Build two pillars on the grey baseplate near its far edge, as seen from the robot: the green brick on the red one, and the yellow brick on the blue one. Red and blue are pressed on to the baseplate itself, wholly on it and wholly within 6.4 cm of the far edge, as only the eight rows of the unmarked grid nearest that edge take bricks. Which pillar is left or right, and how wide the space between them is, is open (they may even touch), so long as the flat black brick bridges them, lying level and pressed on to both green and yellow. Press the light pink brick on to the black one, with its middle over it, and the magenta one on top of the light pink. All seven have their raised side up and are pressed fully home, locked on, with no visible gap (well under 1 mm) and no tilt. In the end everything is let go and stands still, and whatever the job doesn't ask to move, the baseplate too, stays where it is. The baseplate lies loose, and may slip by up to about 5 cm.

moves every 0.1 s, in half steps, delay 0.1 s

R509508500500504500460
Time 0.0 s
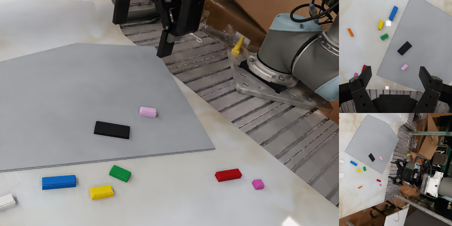C538 R505555351500600500572500430087

R520514499500506500460
R526518498500508500460
R526516498500508500460
R517512498500506500473
R520512499500506500484
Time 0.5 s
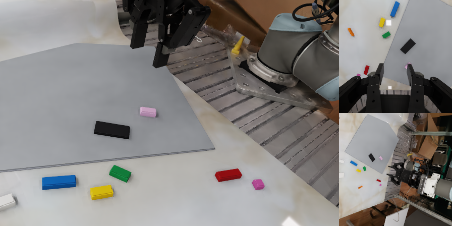C538 R509558351501600500568500427040

R521514498
R528516497498506501500
R526516498498506501500
R528516497500508500500
R528518497
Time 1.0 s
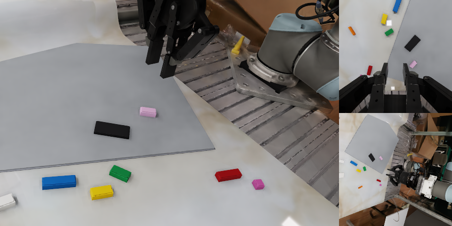C538 R515562351501600500565499424031

R521514498501504502500
R521512500499504503500
R522514500498506501500
R526516498
R528516497500504500500
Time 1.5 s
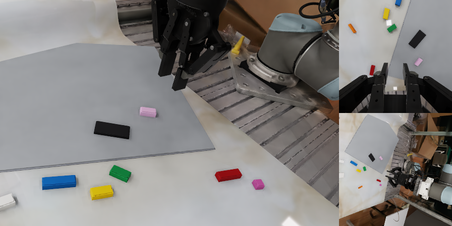C538 R520566350500600500562500421031

R528516497500504500500
R528518497500506500500
R526518498500506500500
R520510499
R520510499501504502500
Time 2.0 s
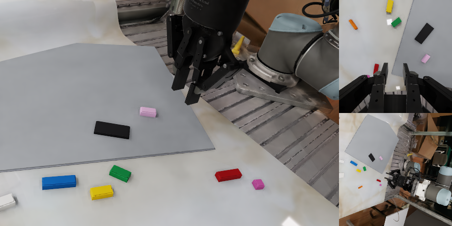C538 R526570350501600500559500419031

R521512498
R526518498500506500500
R526518498
R526518498498506501500
R528516497498504501500
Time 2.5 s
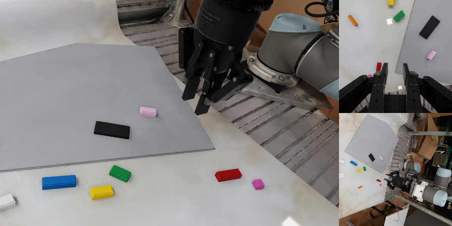C538 R531574349500600500556500417031

R527516499500506500500
R520512499
R520512499500504500500
R521514498498504501500
R528518497500506500500
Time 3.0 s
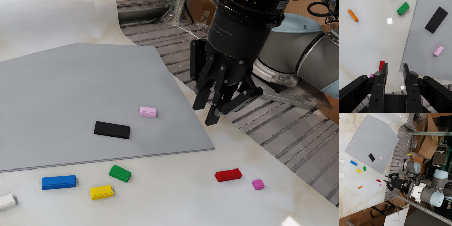C538 R536577349500600500553500415031

R528518497
R526516498500506500500
R526518498
R526516498499506503500
R520512499
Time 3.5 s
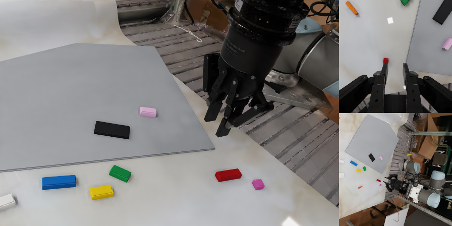C538 R543581348500600500549500413031

R518512500500504500500
R520516499500504500500
R526520498500506500500
R524520499
R520516499500504500500
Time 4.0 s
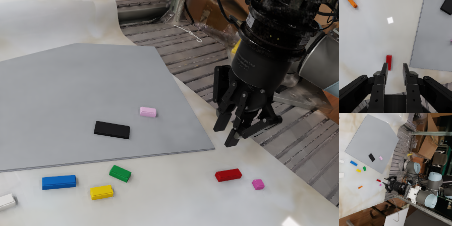C538 R548585348500600500546500411031

R520514499500504500500
R517512498
R517512498500504500500
R512510498
R511510499500504500500
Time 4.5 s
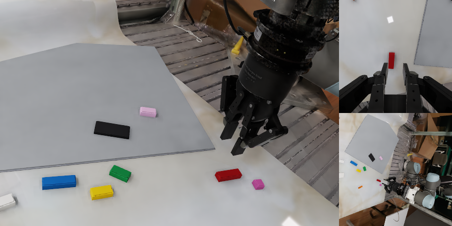C538 R552589348500600500544500410031

R509510500
R509510500500504500500
R509510500
R506508499
R506508499498502501500
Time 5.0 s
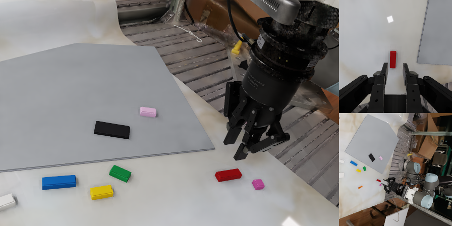C538 R554591348500600500542500409031

R506506499
R506506499500504500500
R506506499
R504506500
R503504501
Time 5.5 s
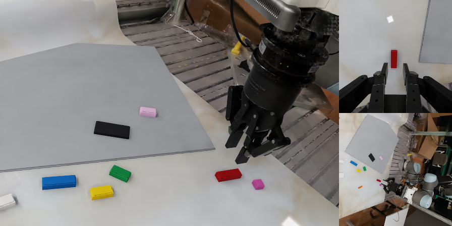C538 R555593347500600500540500408031

R503504501
R504504500500502500500
R504504498
R504506498
R503506501
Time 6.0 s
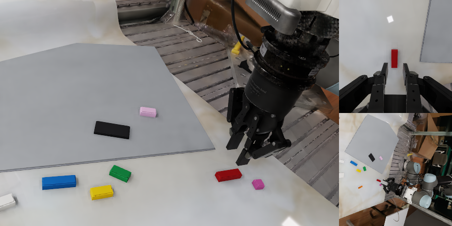C538 R556593347500600500539500408031

R504506500500502500500
R504504500
R504504498
R503504501
hold
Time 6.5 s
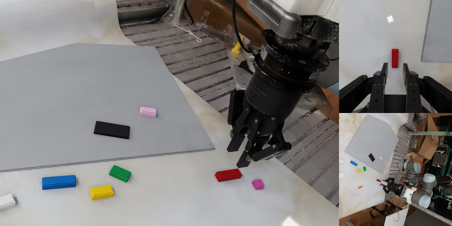C538 R556594347500600500538500408031

hold
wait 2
R502510499
R502518499
R500522500
R500520500
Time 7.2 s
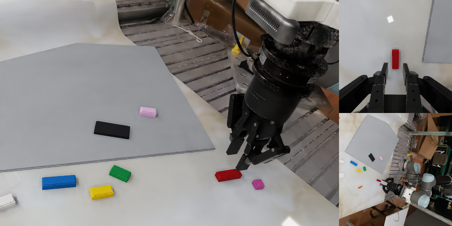C538 R557597347500600500538500408031

R500518500
R501516502
R501514502
R500512500
R500512500
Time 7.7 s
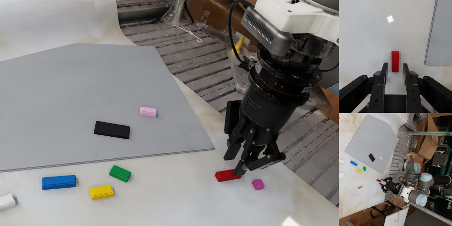C538 R557600347500600500538500408031

R500510500
R500510500
R500510500
R500510500
R500508500
